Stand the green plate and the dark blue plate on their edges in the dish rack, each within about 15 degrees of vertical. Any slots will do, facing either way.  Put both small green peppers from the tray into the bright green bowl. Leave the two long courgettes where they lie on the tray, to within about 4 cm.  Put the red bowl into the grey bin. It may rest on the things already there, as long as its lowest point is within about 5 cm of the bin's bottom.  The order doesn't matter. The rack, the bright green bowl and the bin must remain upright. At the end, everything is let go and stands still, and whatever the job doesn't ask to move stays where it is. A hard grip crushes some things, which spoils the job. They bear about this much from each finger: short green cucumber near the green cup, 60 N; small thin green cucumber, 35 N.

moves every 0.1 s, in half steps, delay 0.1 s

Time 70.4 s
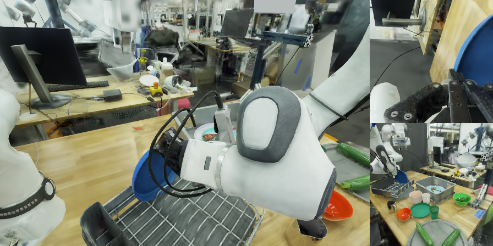C533 R479576344429532562530594486003e606472300

R486536496504496501497
R486536496504496501497
R486538496504496501497
R484540497504496501497
R483538495504496501497
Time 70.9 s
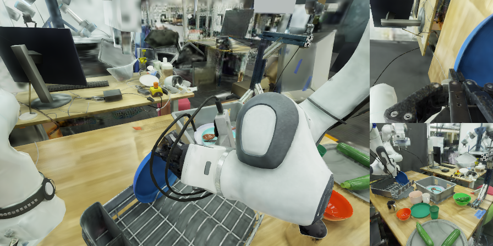C533 R480578344429532563531594486003e605473300

R483534495504494501497
R483528495504494501497e476520498
R484524497503496501497e477518495
R483522495
R486522496
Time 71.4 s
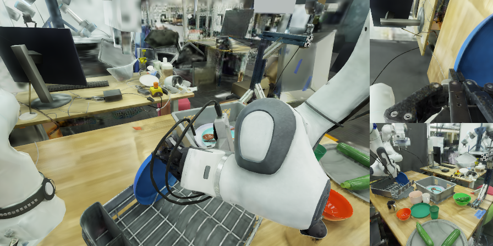C533 R479580343429532563531594487003e604474300

R489520498
R492520501
R500500500
R500500500
hold
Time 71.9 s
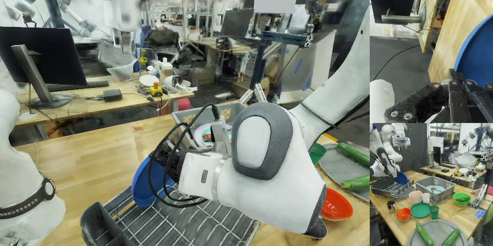C533 R478581342428531562530595488002e602475299

hold
R502500499500500500521
R502500499500500500521
R500500500500500500519
R500494500500500500510
R498490501
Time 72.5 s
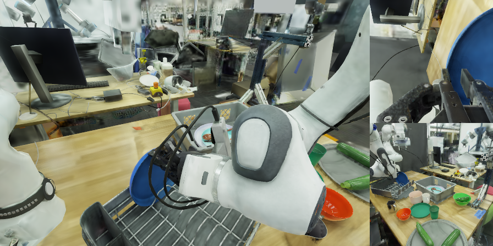C533 R478582342428532562531594488023e602475299

R498488501
R498488501
R498490501
R500490500
R500492500
R501494497
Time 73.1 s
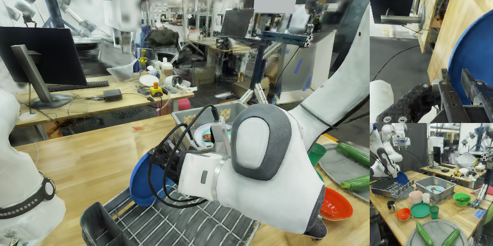C533 R478581343428531562530595488023e602475299

hold
R519490483
R539480467
R567474462
R592470466
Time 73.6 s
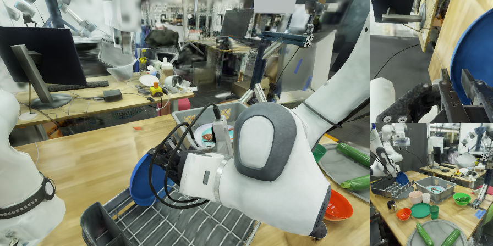C533 R479580340427531561530595488023e603473298

R588472478
R599478493
R604482500503506501500
R609486504504506501500
R585486502
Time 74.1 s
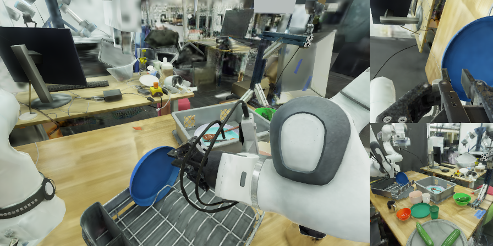C533 R495577337429534562532594486023e610463292

R586486504506512492500
R589486507504522482500
R572488506505522483500
R577490509504526475500
R584496509503528467500
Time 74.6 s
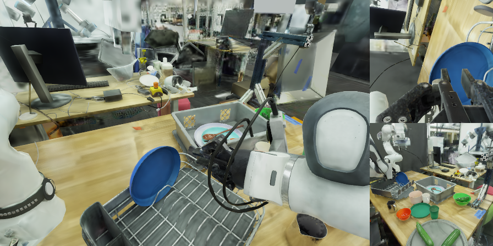C533 R508577339438538568537591483023e615458287

R593500510499532460500
R597500511497532456500
R598500512493532456500
R601502516491530456500
R601504516485530457500
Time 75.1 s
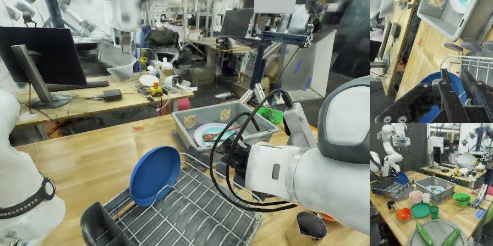C533 R524578341464551578552581471023e619454281

R601508516482528455500
R599508516477528457500
R597510517473526459500
R598512519470524462500
R600514520466522463500
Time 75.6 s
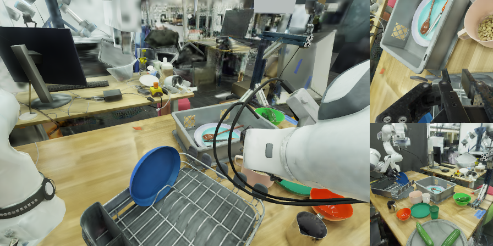C533 R543579345499567574562559448023e623451277

R600516520463522466500
R600516518459522468500
R597516517456520471500
R593516518453520474500
R592516521452518479500
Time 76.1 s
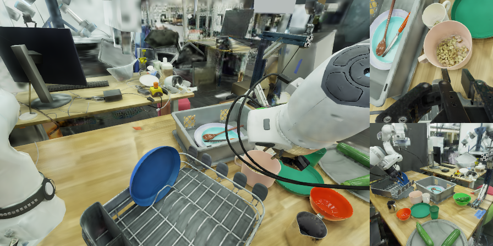C533 R559582348520581556560535428023e626450277

R592516521450518484500
R592518521449518488500
R591518519448518491500
R591520517446518498500
R588524516446516504500
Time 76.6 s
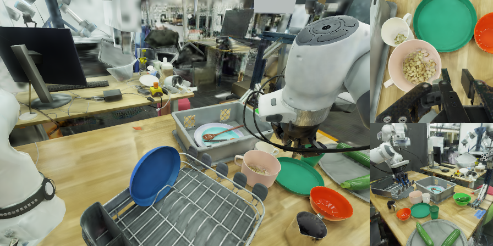C533 R577585352531591526550507414023e630450280

R586528514446516510500
R583532513446516517500
R579538513449516524500
R574540512453516529500
R572546511457516534500
